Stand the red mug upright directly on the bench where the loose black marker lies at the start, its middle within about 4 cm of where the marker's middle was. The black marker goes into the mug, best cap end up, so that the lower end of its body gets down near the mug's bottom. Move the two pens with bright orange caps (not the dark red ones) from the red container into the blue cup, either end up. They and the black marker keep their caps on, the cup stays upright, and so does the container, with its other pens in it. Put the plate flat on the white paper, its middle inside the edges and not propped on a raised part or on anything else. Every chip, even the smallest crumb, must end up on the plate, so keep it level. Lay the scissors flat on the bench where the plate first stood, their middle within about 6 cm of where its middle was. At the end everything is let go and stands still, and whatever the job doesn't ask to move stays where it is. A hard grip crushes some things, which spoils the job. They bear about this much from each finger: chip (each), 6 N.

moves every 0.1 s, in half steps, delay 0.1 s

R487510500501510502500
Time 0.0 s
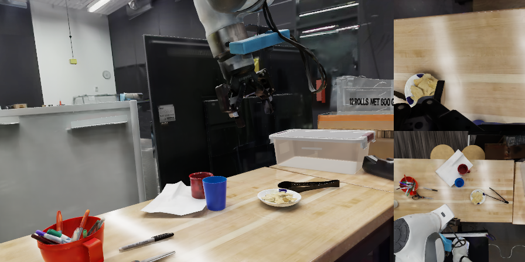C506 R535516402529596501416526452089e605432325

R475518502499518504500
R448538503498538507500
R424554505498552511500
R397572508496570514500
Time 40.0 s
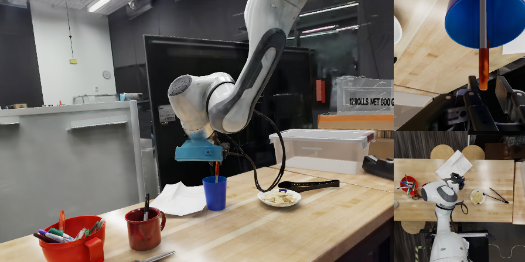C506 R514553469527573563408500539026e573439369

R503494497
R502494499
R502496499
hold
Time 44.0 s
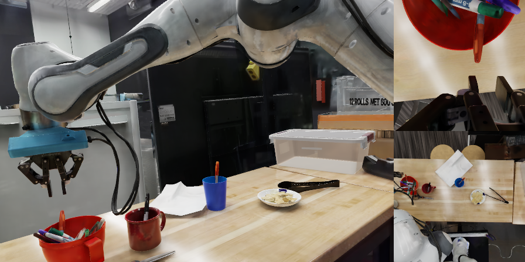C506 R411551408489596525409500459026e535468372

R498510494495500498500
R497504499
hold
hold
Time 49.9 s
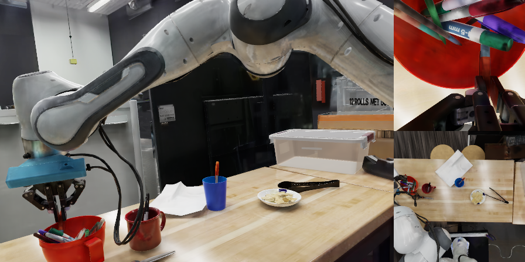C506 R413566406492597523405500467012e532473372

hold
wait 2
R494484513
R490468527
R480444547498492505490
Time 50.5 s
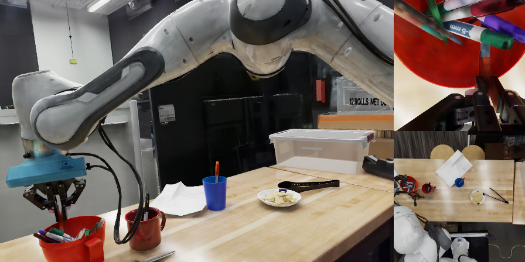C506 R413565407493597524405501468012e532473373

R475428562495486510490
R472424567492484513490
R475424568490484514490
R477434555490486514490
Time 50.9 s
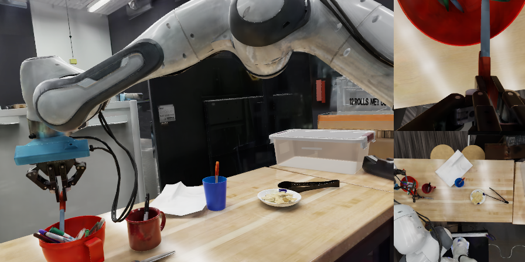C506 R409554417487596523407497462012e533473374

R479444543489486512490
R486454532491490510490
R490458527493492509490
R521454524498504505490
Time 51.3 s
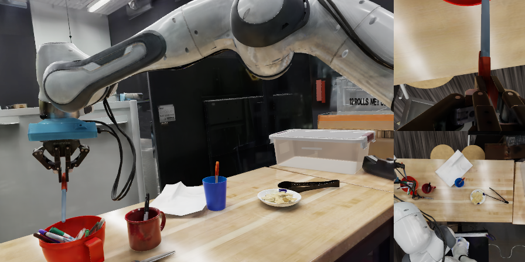C506 R408545424481596521410492458012e535473377

R549446525503516501490
R596434532508530497490
R636424537513540494490
R675436547520550491490
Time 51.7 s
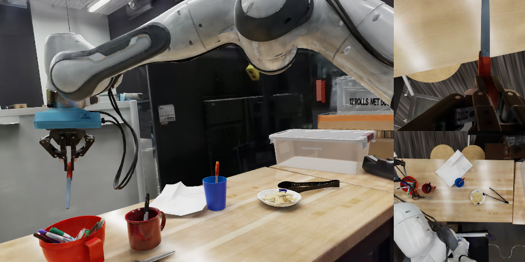C506 R413537430483595525406492467012e539467377

R702452550523556488490
R717474551525558487490
R721490550526556489490
R723498549526556489490
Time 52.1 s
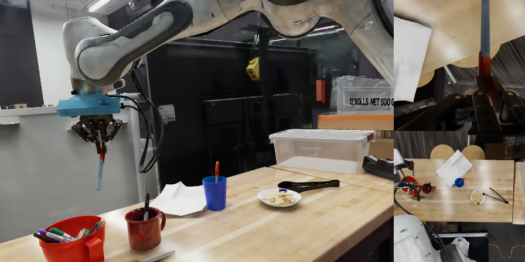C506 R438531439497593538400499494012e550453373

R719502546526554491490
R714502544525554491490
R712500543525552493490
R707498540525552493490
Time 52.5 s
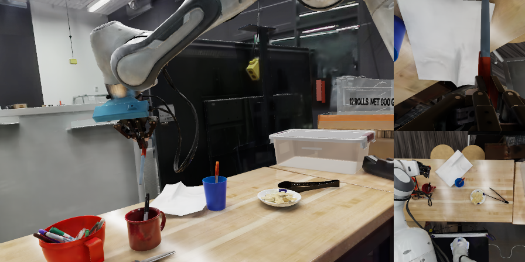C506 R466531449514587547403504522012e561444368

R705496541525550493490
R700498538523550494490
R693498537523548494490
R674498532521544495490
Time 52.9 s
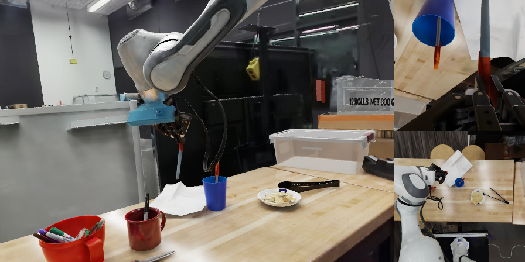C506 R494531458532580550413505548012e569439365

R658498528520540495490
R627500519518532496490
R606500514516526497490
R576500505512516498490
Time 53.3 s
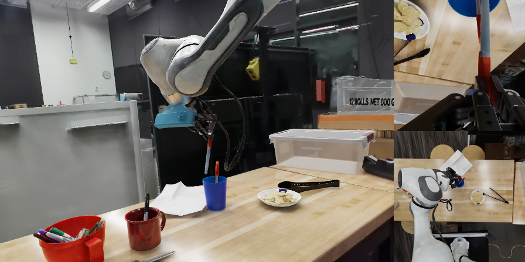C506 R514531464545575549424503565012e573437364

R554500498508510499490
R533500493504504501490
R522498490
R516498490
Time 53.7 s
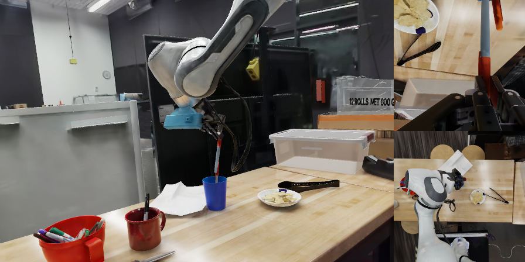C506 R519531466548573548428502569012e574437364

R516500490
R516500490
R513500489
R512500492
R506500494
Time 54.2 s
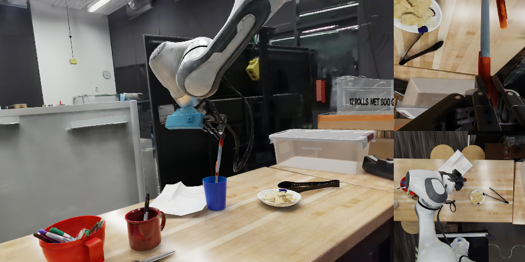C506 R521530465548573549428502569012e575436363

hold
R494502500
R492504503
R492504503
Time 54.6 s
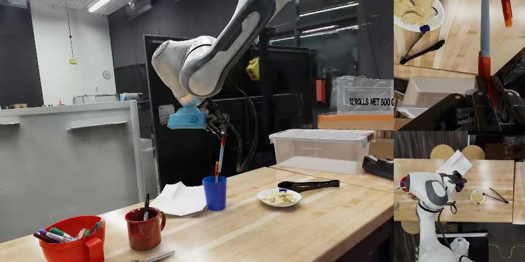C506 R521530464547573549427501569012e576436362

R494502502
R497502503
R497502503
hold
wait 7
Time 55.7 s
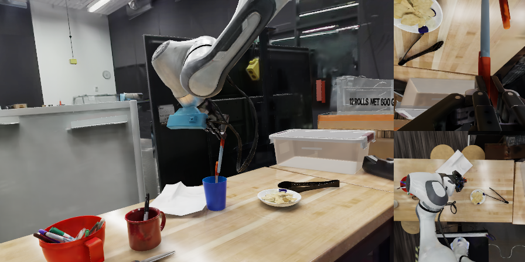C506 R521531464547573549427501568012e576436362

hold
hold
hold
hold
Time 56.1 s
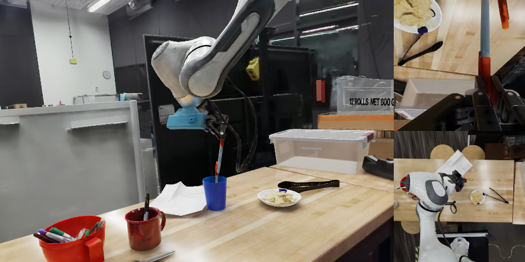C506 R520531464547573550427500568012e576436363

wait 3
R501516497
R501534497
R501562496
R498584494
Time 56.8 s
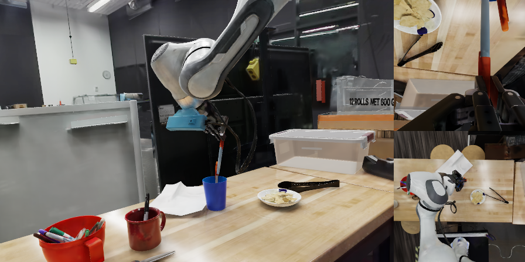C506 R520533465547573549427501569012e575437364

R500598494
R500604494
R502594495
R502584495
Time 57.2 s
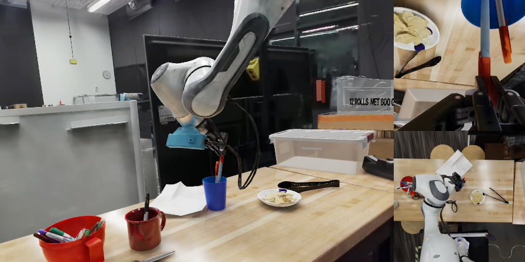C506 R519548464548573549427501569012e571439368

R504562494
R504546494
R505526496
R505512496
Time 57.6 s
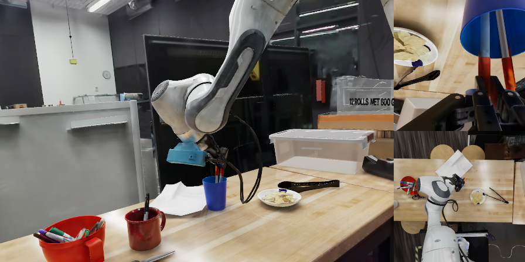C506 R519556464548573549427501569012e568442371

R508502497
R508500497
R508500497501500502515
R508500497501500502515
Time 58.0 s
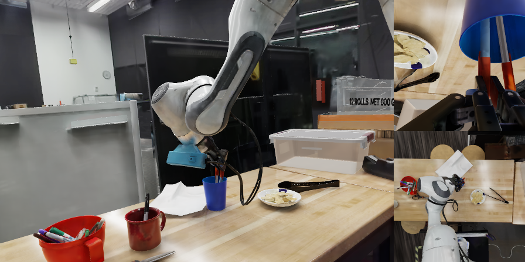C506 R519557464547573549427501569012e567442372

R507498495501500502515
R507496495502500499506
R504494494
R502494495
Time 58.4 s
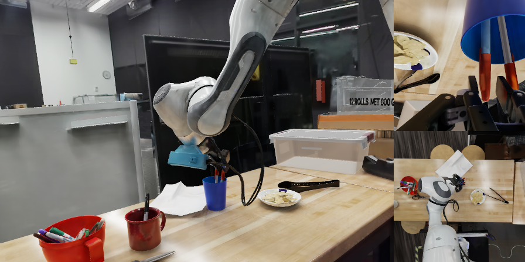C506 R520557464547573549427500569027e567442372

R501494496
R499496498
hold
hold
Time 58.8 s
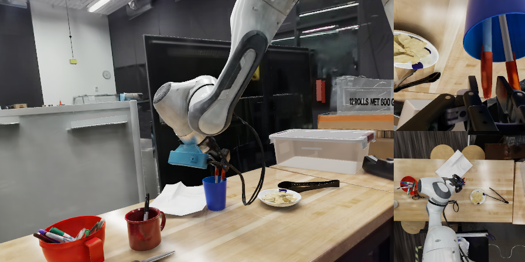C506 R520557463547573550427500569027e568441371

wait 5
R497480497
R494458494
R494420494498498501500
R494386494
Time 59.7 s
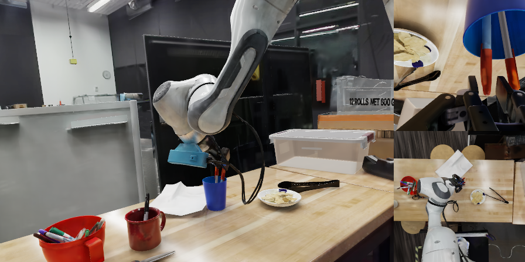C506 R519553463547572551427499568027e570440369

R502402499476480510500
R510432503458464519500
R521470512448454527500
R531494521447450529500
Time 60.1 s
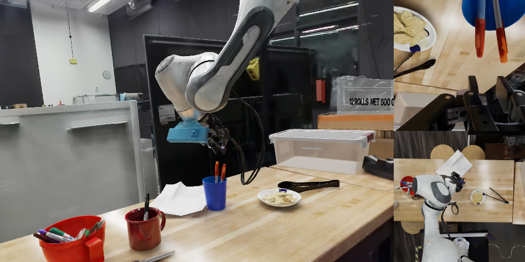C506 R519541464536581545419503559027e576437365

R533506522449450529500
R526510521453450529500
R520510521457452528500
R517510519459454527500
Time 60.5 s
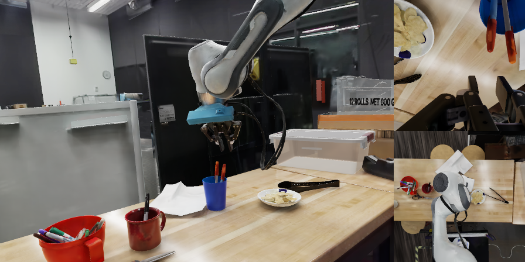C506 R525542468516595528407504538027e583435364

R520508521459454527500
R519506525457452530500
R523506530454450531500
R528510531449446530500
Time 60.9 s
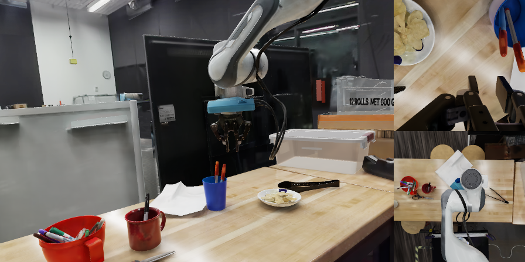C506 R530544469499600509401497516027e585435367

R545518533454448537500
R562526533459452546500
R597536523477468555500
R627540511491484560500
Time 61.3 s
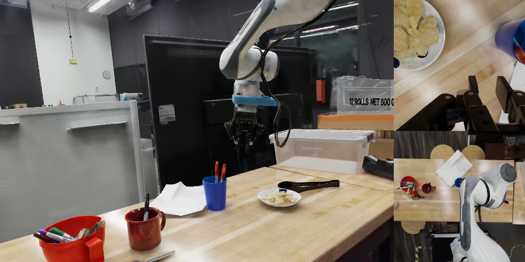C506 R541547471481597485402480495027e587437373

R648540493501494563494
R658538474507500561494
R661534463508502561494
R657528458511504562500
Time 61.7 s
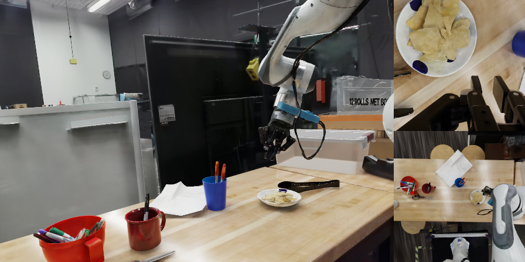C506 R567555470454587484412452494021e595438377

R646524462510504560500
R638524471512504557500
R596548483510504547500
R559570494509502539500
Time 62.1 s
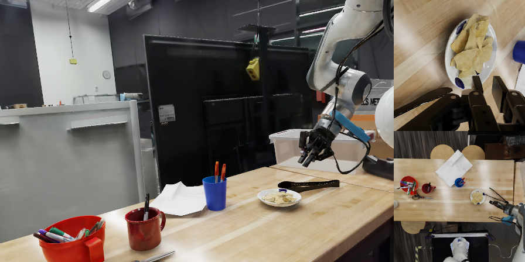C506 R590559461431572489428430495019e602440380

R506584504507500525500
R472588512505500515500
R460570520505500509500
R464554525506500504500
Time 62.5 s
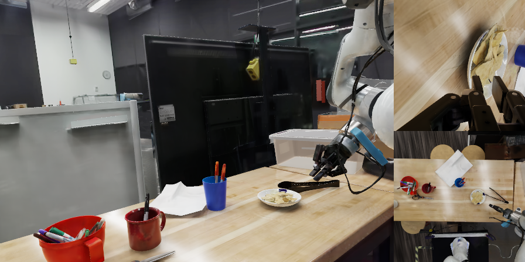C506 R590572458424564489436423494019e606444387

R479532526507502502500
R491516529506502500500
R500506530506504500500
R502502529508504499500
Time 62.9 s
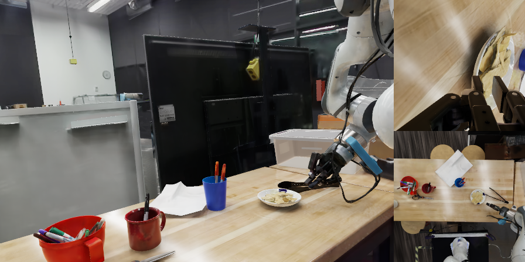C506 R588575458424564487436423494019e605446390

R502504529506504500500
R501504527506504500500
R500502523506504500500
R500504517
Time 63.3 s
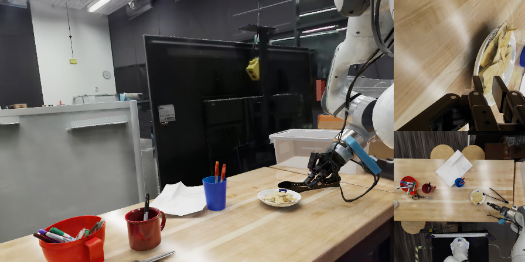C506 R588575461424565490436424493019e605447390

R501504508
R503504503
hold
hold
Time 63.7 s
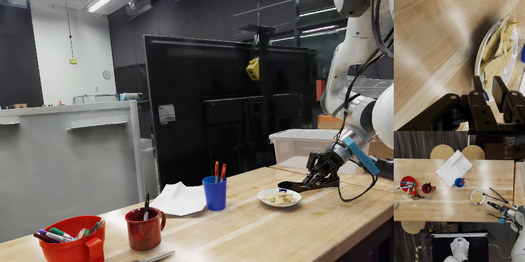C506 R588576462424565491436424492019e605447390

hold
hold
R497498499
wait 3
R487510498
R474522498
R467530497
R464538494
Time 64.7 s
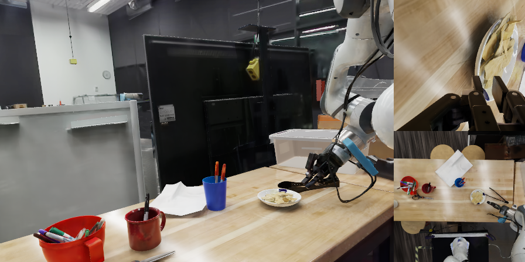C506 R585577462424564492436423493019e605448391

R465538491
R469534490
R471530489
R475526490
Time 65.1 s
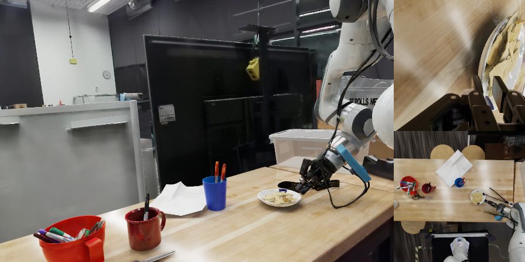C506 R581582462424564491437423493019e604449394

R482520490
R490514491
R495508491
R499504492
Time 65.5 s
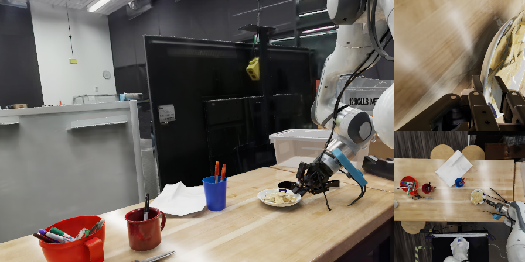C506 R579584462424564491437423493019e603450395

R499504492
R499504492
R497502492
R498500494
R499498496
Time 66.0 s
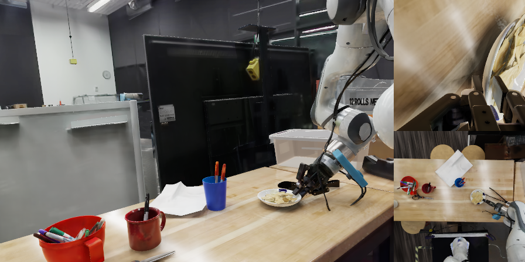C506 R578585461424564491436423493019e603450395

R501496497
R502496499500500500482
R504494499500500500482
R502494499500500500485
